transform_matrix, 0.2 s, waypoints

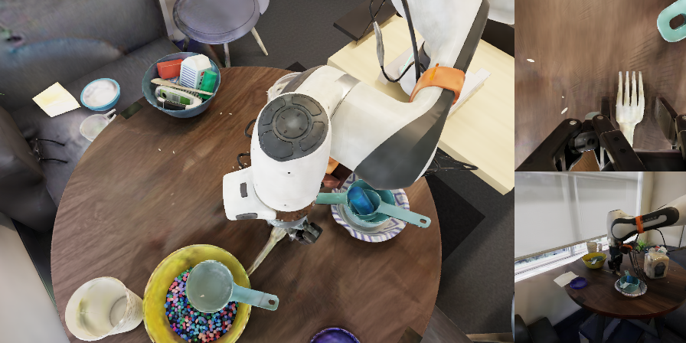R 727 88 23, -2 0 -100, -18 98 1, 46. Camera 886 207 626, -30 -35 -89, -74 67 -1
matrix: -0.983 -0.184 -0.025 0.727 -0.184 0.983 0.002 0.088 0.024 0.007 -1.000 0.023; gripper: 0.046

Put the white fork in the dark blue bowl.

matrix: -0.983 -0.183 -0.003 0.732 -0.183 0.983 -0.002 0.088 0.003 -0.001 -1.000 0.014; gripper: 0.045
